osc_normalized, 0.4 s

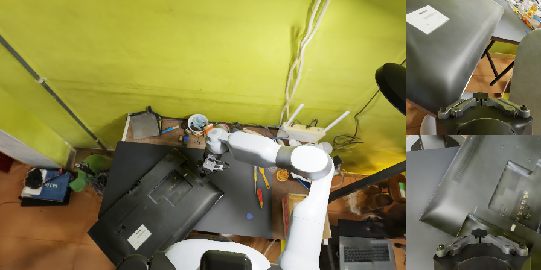R 394 69 79, -24 20 -95, 20 97 15, 0. L -63 232 34, 60 -49 -63, -24 -86 44, 0. Camera 75 47 1252, 42 3 -91, 9 -100 1

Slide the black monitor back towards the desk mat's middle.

[0.002, -0.004, -0.017, -0.001, 0.001, 0.000, 1.00, 0.005, 0.004, -0.034, 0.003, -0.001, -0.007, 1.00]
